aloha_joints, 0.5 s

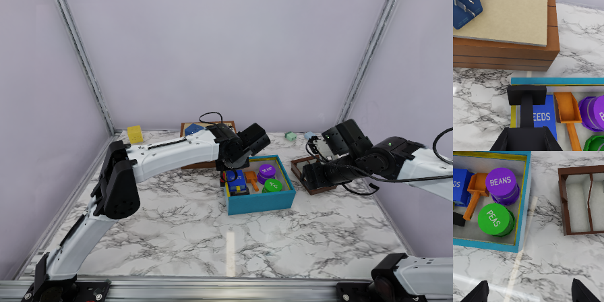R joints 32 65 55 -47 8 16, 260 -265 185, 54 17 -82, 25 -97 -3, 70. L joints -59 137 132 -61 -39 -60, 365 -18 158, 71 4 -70, 13 -99 7, 30. Camera -180 1 658, 76 -1 -64, 0 -100 1
[-1.038, 2.384, 2.298, -1.065, -0.681, -1.053, 0.31, 0.566, 1.133, 0.968, -0.822, 0.144, 0.278, 0.74]

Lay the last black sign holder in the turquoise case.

[-1.099, 2.450, 2.265, -0.827, -0.896, -1.043, 0.24, 0.566, 1.133, 0.968, -0.822, 0.144, 0.278, 0.73]
